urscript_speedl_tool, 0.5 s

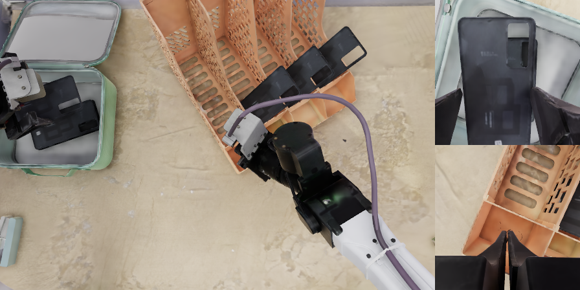R 44 622 72, -60 67 43, 57 -2 82, 2. L -373 581 163, 54 80 28, 34 10 -94, 76. Camera 713, -2 99 13, 100 2 0

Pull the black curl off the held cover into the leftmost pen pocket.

speedl(in_tool([0.001, -0.001, 0.001, 0.00, 0.00, -0.01]), a=5) # right
rq_move(255) # right
speedl(in_tool([-0.055, 0.025, 0.084, -0.06, 0.01, -0.05]), a=5) # left
rq_move(81) # left
